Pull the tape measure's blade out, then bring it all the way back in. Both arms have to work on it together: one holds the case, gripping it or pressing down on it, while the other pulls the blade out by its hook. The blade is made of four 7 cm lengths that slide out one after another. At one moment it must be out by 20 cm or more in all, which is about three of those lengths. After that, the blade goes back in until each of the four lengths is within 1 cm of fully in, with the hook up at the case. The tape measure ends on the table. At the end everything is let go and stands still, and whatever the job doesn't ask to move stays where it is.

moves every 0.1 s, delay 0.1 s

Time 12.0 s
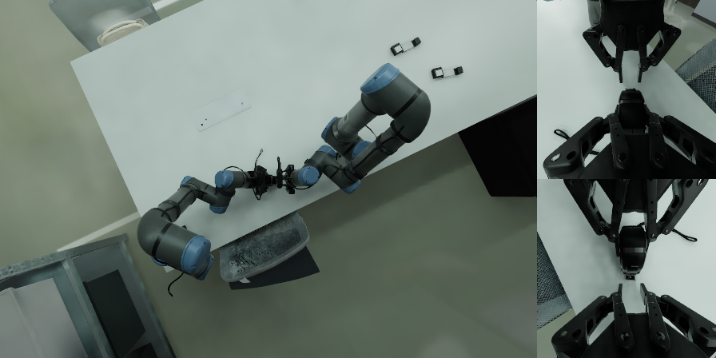C587 R519878268474597499498500600037 L502877269564577502502500400045

L500500500500500500460
L500500500500500500460
hold
R499506500
R498511501
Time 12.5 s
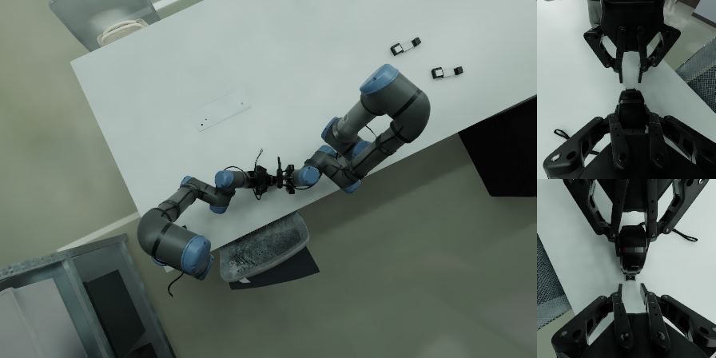C587 R519878268474597499498500600037 L502877269564577502503500400045

R498516501
R497516501
R498514501
R498511501
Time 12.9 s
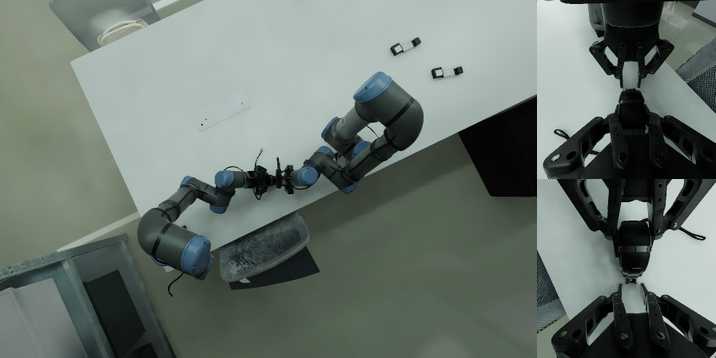C587 R518883268474597499498500600037 L502877269564577502503500400045

R499506500500500500463
R500503500500500500463
R500501501500500500464
R501501501501500499479
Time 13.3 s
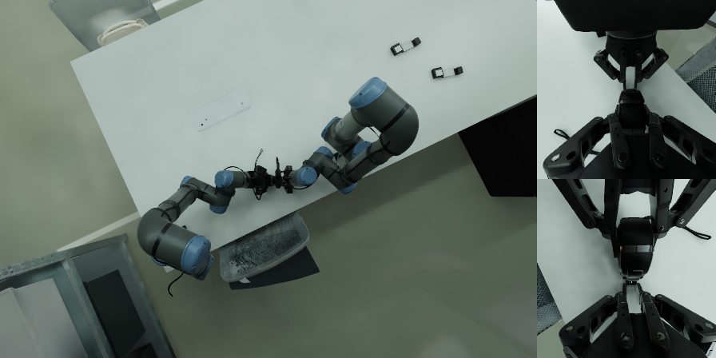C587 R517885268474596499498500600022 L502877269564577502503500400045

R500501501501500499479
R501501501501500499479
hold
R506499501 L490498500
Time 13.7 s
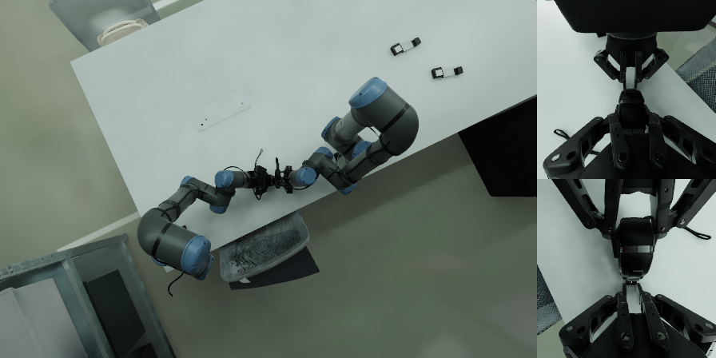C587 R517885268474597499498500600022 L502877269564577502503500400045

R511497501 L480496500
R522496501 L460495499
R529496501 L447496499
R533498501 L438498499
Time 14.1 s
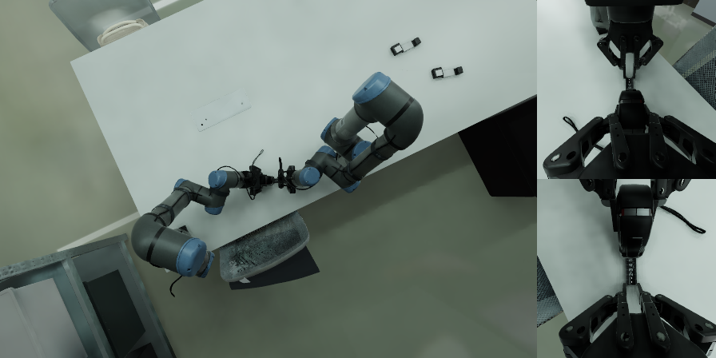C587 R523884269475597500498500600022 L492876269564577502503500400045

R533499501 L438499499
R526500500 L451500499
R519500500 L464499499
R508500499 L483499500
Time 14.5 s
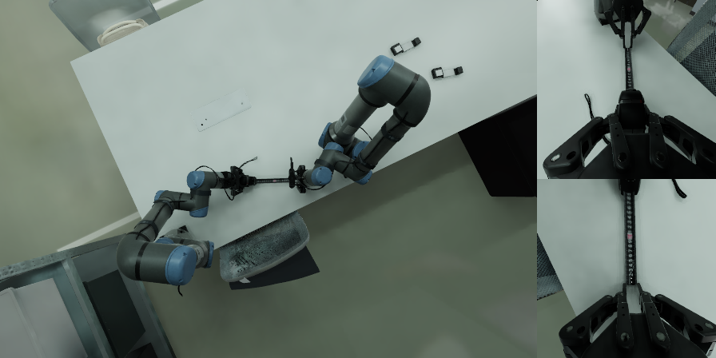C587 R534884269475597500498499600022 L472876268564577502503500400045

R504500500 L493499500
hold
hold
hold
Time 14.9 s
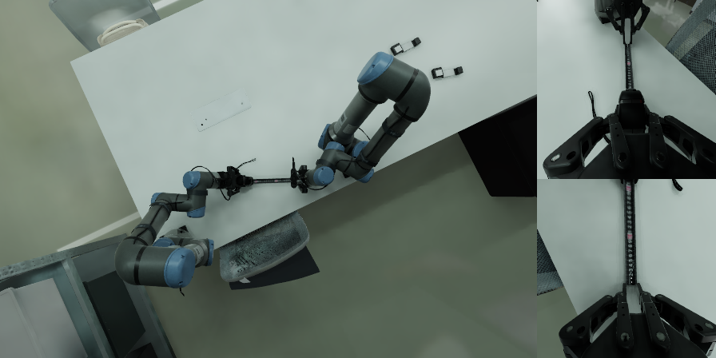C587 R535884269474597500498500600022 L469876268564577502503500400045

hold
R494500500 L509500501
R489500499 L518500501
R477500499 L537500501
R471500499 L549500501
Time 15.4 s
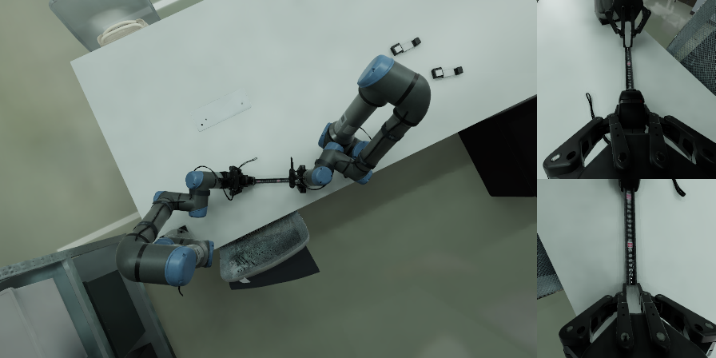C587 R532884269475597500498500600022 L473876268564577502503500400045

R467500499 L555500501
R469500499 L551500501
R474501500 L542501501
R477502500 L536503501
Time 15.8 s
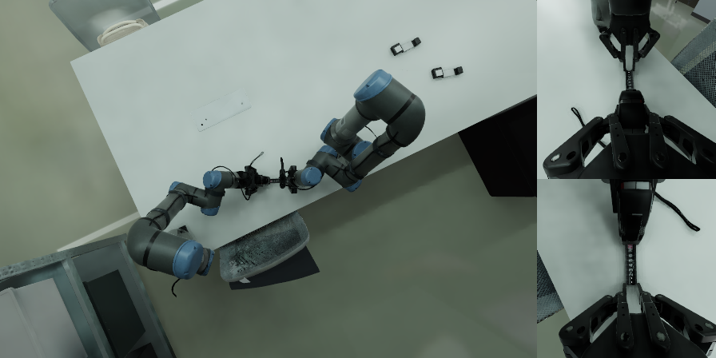C587 R521884269475597500498500600022 L492876269564577502503500400045

R484503500 L526504500
R488503500 L520504500
R494502500 L509502500
R497501500 L504501500
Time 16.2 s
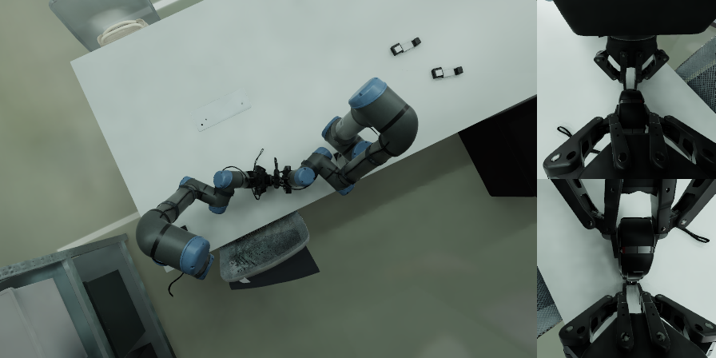C587 R516885268475597500498500600022 L501877269564577502503500400045

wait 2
R498500500
R498500500
R497500500
R498500501
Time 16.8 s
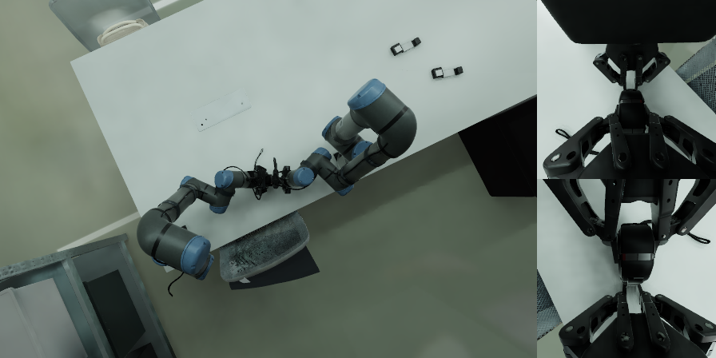C587 R515885268475597500498500600022 L502877269564577502503500400045

R497500501
R498500500
R497500500
R498500500
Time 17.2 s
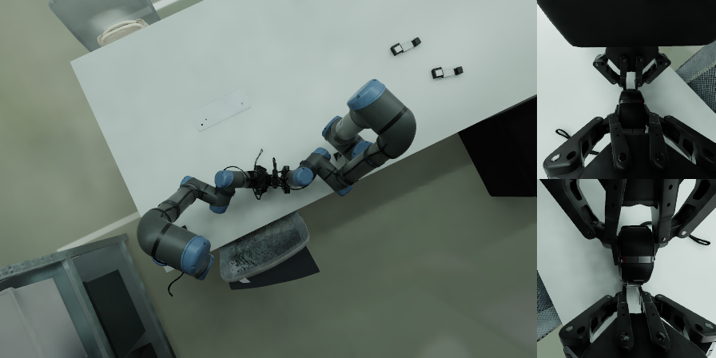C587 R514885268475597500498500600022 L502877269564577502503500400045

hold
hold
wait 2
R500500501500500501518 L500500500500500500522
R500500501500500501518 L500500500500500500522
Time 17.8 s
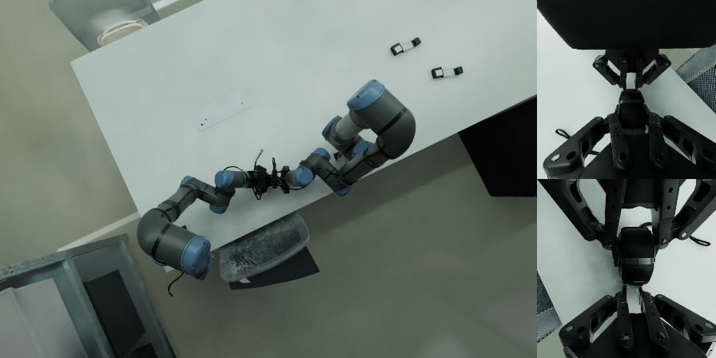C587 R514885268475597500498500600022 L502877269564577502503500400045

R501499501500500500531 L500500500500500500534
R501499499500500500523 L499500500500500500528
R502493499500500500540 L496495500500500500524
R502487500500500500536 L494489500500500500512
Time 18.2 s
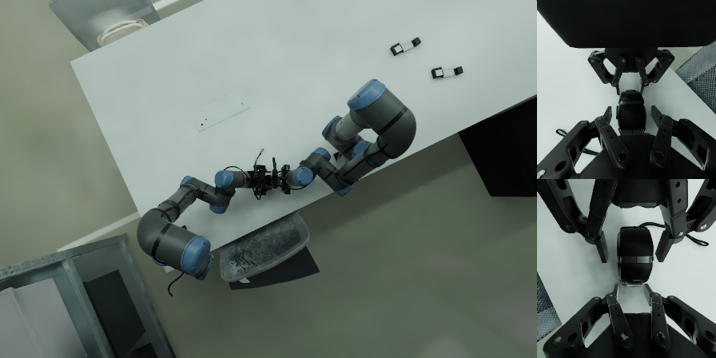C587 R514885269474597500498499600053 L502877269564577502503500400078

R508474500499500500534 L488478500500500500508
R512465499499500500520 L484471499
R518457499499500501507 L479463499
R520456500 L478460499
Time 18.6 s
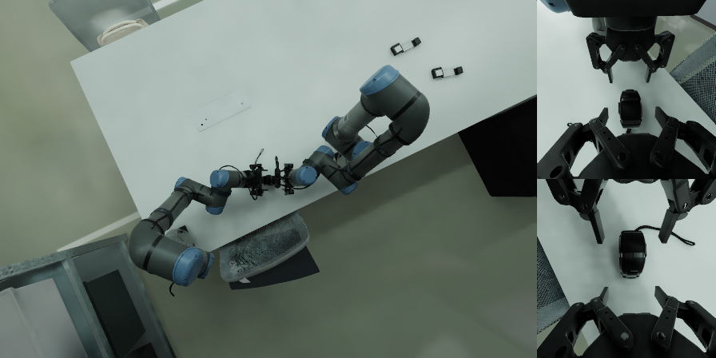C587 R518875269475597500498500600088 L497868269564577502502500400088

R521459500 L479461500
R521463500 L481465500
R516473499 L487475501
R512480499 L490481501
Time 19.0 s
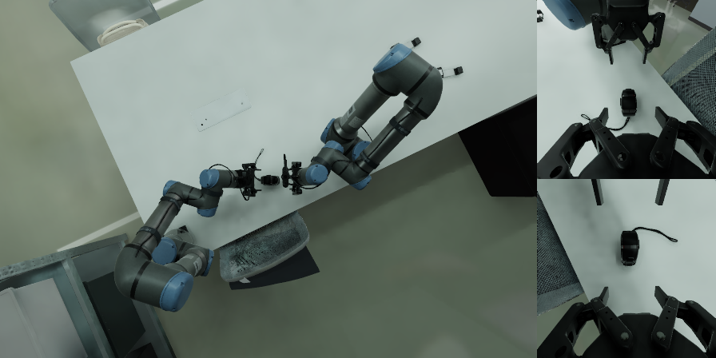C587 R525861269474597500498500600087 L490855268564577502502500400088

R506491499 L495491501
R503496500 L498495501
L500500500
hold
